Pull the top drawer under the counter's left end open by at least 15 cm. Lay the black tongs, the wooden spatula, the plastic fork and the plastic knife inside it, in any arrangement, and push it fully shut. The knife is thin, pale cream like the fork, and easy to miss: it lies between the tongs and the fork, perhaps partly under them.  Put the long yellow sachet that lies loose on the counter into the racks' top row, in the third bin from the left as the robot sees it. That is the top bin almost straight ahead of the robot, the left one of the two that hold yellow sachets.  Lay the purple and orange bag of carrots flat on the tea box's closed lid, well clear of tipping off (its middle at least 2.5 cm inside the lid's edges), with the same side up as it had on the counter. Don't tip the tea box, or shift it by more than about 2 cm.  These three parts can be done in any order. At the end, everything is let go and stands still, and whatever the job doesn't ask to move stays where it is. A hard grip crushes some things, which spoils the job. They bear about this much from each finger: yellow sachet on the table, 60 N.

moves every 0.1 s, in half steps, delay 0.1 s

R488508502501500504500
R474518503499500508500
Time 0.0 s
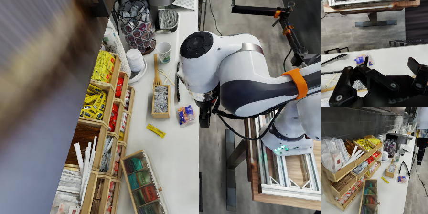C562 R526660327518598501480505402088e632570324

R451534506501502517500
R432548508500502523500
R431552509500504523500
R427556512500504523500
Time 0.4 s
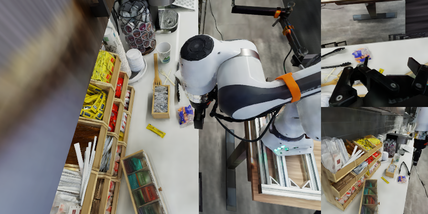C562 R519664327509600501480503402088e630569324

R424556514501506524500
R423554515500506526500
R420556515501506527500
R421554517503506526500
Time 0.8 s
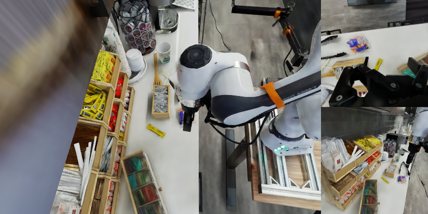C562 R507672328496600501479500402088e624568325

R427550514501506524500
R444540514502506519500
R453532512502506516500
R460526511503504513500
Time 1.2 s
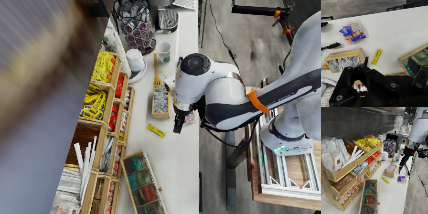C562 R497679329485599501477497403088e617567325

R463520511504504512500
R470518511503504510500
R475516510502504509500
R476514509503502508500
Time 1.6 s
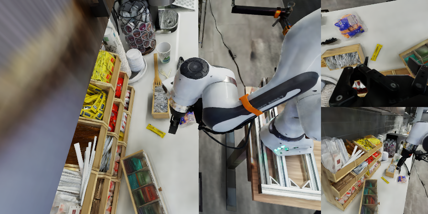C562 R493682330480598501476496403088e613567326

R479512509503502508500
R481512508503502508500
R481512508503504508500
R485510507502504506500
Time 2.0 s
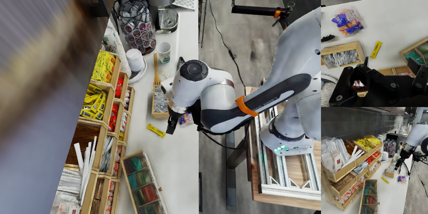C562 R490684330477597501476496403088e610567326

R489506506
R494502505
R495500504
R497498505
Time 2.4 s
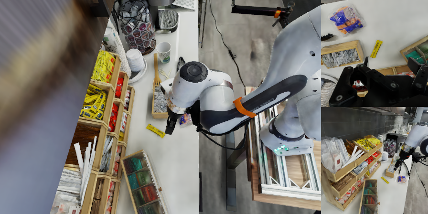C562 R489685330475597501475495403088e608567326

R498500504
hold
hold
hold
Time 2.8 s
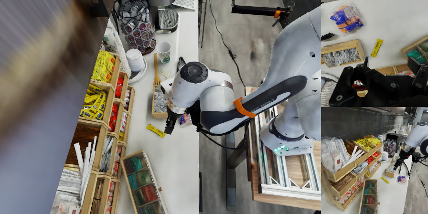C562 R488685331475597502475496403088e608567326

hold
hold
hold
R487514506500504497460
R473528511500508497460
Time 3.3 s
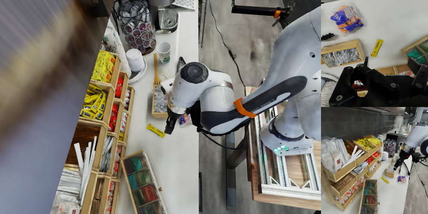C562 R488685331475597503474496403087e608567326

R455550518501514494460
R438564521498518491467
R425574524497520490476
R435558518497514492486
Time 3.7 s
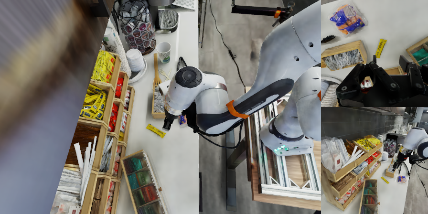C562 R486690333476597505469497405057e602567327

R434562517497516492495
R436566515498518491500
R433572515498520491500
R442560513499516493500
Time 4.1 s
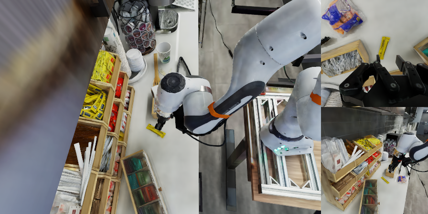C562 R478701336481598506460498409042e587571331

R447560514498516494500
R454556513498514494500
R460552514499512493500
R464546513501510494500
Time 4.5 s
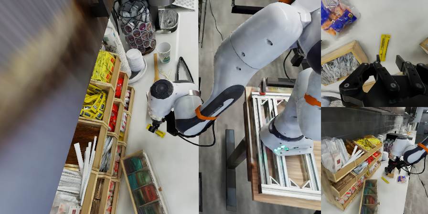C562 R473709337484599506453498412042e576575333

R469538512502510496500
R473530511502508496500
R478524507500506497500
R479520506
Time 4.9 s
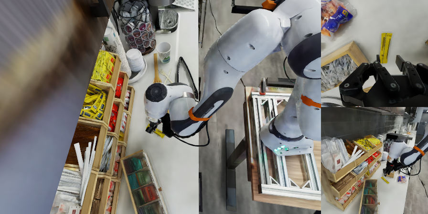C562 R470715338487599506448499414042e570578335

R481520505502504499500
R482520506503506498500
R484520505502506496500
R484516505
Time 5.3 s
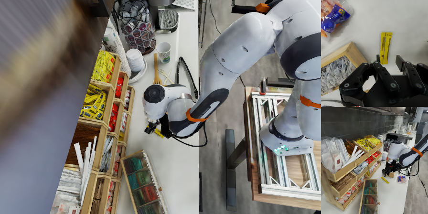C562 R469718338487599506446498416042e567580335

R487510506
R489506506
R491502505
R492502506
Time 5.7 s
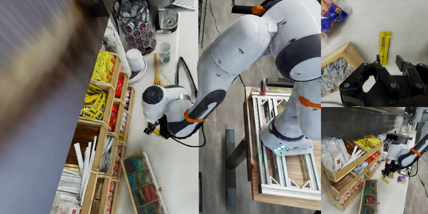C562 R468719338488599506446498416042e566581335

R492500506
R495502504
hold
hold
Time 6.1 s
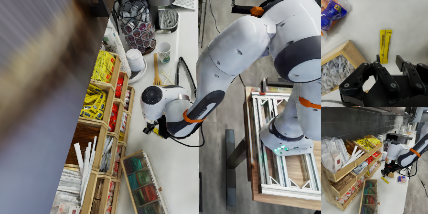C562 R467719339488599507446499416042e565581335

hold
hold
hold
hold
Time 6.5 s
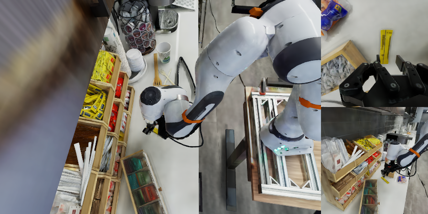C562 R467720339489599507445500416042e564582334

hold
R500512500
R499526498
R499540498
R496548498
R492546499
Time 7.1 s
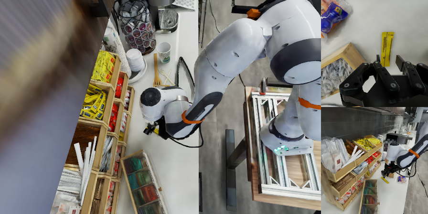C562 R468723339491599507445501417042e563583335

R489542499
R487534500501498507500
R487526500501498507500
R488520502502498506500
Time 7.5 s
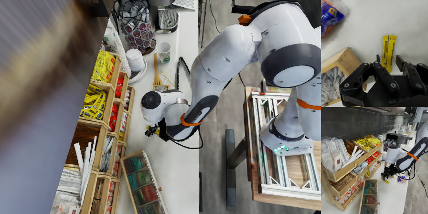C562 R468728339491599507444501417042e560585335

R488516502502498506500
R488512502502498506500
R489512499501498507500
R489510499501498507500
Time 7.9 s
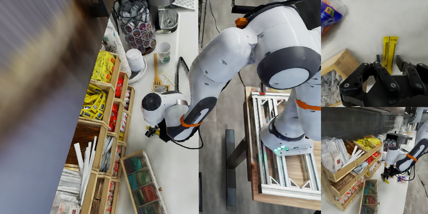C562 R468731339491599507444501417042e558586335

R490508500501498507500
R490508500502498506500
R490506500502498506500
R490506500502498506500
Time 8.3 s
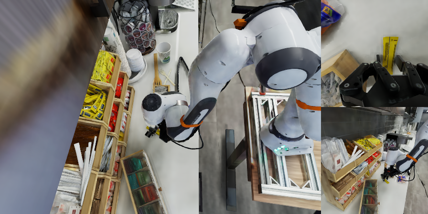C562 R468731339491599507444501417042e558587335

R490506500499498506500
R490506500499496506500
R490508500499496506500
R490506500499496506500
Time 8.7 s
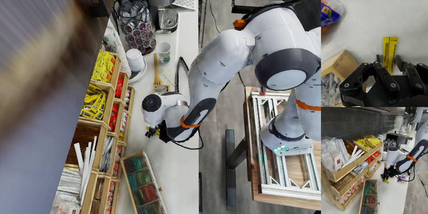C562 R468732339491599507444501417042e557587334

R494506502
R494504502
R494504502
R497504502
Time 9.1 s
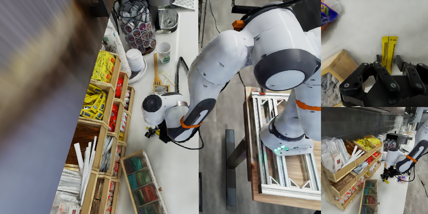C562 R467732339490599507445500417042e557588335

R500504503
hold
hold
R503502500
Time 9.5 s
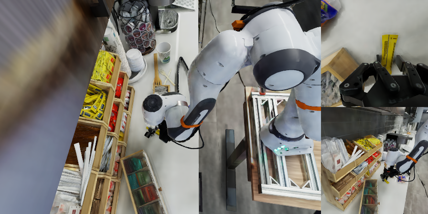C562 R466732339489599507445500416042e557588335

R504502499
R504502499
R504502499500500500493
R504500499500500500493
R506500498500500500488
R506500495500500500493
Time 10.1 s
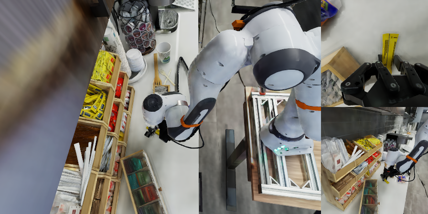C562 R466732339488599508445500416034e557588335

R509498495500500500488
R511492494499500498493
R511492494499500498482
R511492494499500498484
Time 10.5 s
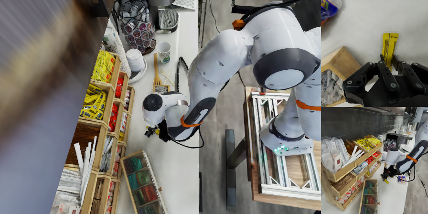C562 R466732340488599508445500416025e557588335

R509492493499500498476
R508492494499500498477
R508492494499500498477
R508492494
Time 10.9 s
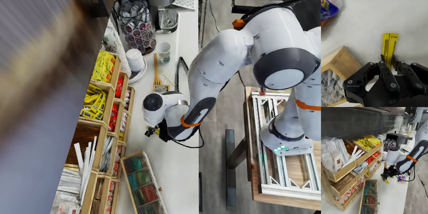C562 R466732340488599507445500416023e557588335

R509484493
R512478493
R515470493
R518460496
R520446499
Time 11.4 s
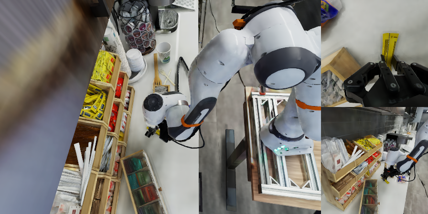C562 R467731339488599507445499416023e558587335

R521434501
R521412501
R520394499
R520410499
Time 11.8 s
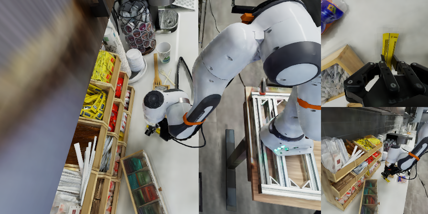C562 R467725339487599507445499416023e562584335

R519436498
R519464498
R519482498
R514488499
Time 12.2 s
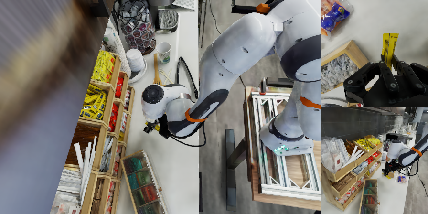C562 R468717339487599508445499416023e568580334

R512488498
R507486499
R504486499
R504490499
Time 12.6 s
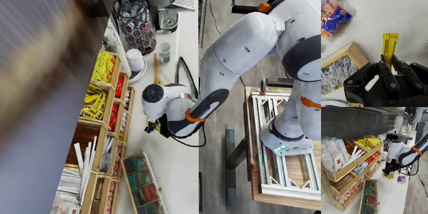C562 R469716339489599507445500416023e568579334

R503496500
hold
hold
hold
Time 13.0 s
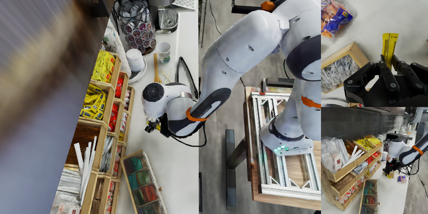C562 R470715339489599507445500416023e570578334

hold
R496502501
R496502501
R497502500
R497502500
R497502500
R497502500
R497502500
R497502500
R497502500
R497502500
R497502500
R496484501501508507490
R496464501500516513490
R496436501497528522490
R501414502497538528490
R510398503496544531490
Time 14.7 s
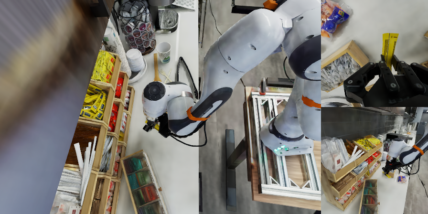C562 R468711339484598507440496420023e572577333

R517392502496546534490
R517390499496544534490
R520392499496544534490
R514392499495544535490
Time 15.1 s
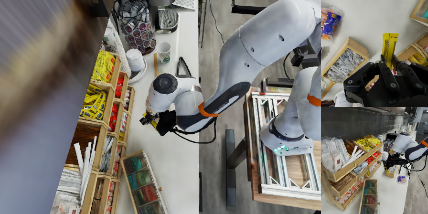C562 R466697340471595509426483435023e582572332

R510390500493544536490
R503384500489542537490
R496378501484538538490
R490372503481536538490
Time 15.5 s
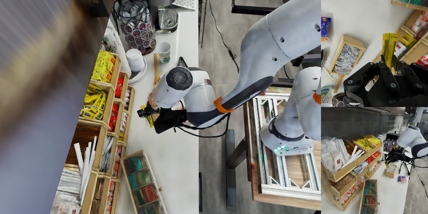C562 R465681340457590513418468453023e594569330

R487370506481536538490
R484374505480538539490
R481378505480538539490
R472390504480536539490
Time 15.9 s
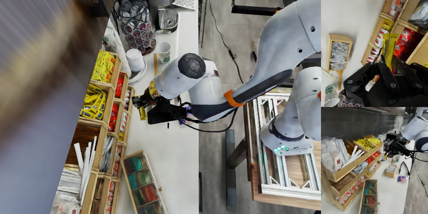C562 R461662340444582514419449471023e603567328

R461400503481536538490
R441414503483532534490
R421422504484526528490
R404444505486520521490
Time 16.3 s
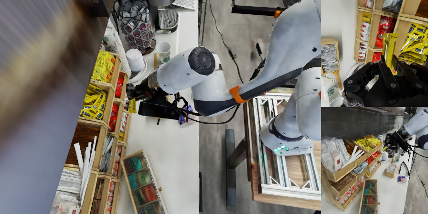C562 R456648341433572518426434489023e606567326

R390462506488514517490
R396482504490508513490
R391498505490506510490
R387504505490506510490
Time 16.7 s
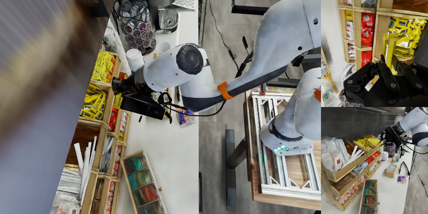C562 R444641342429568520431428497023e598568327

R394504502490506510490
R396506504492506509490
R402508501492506509490
R412506501493506508490
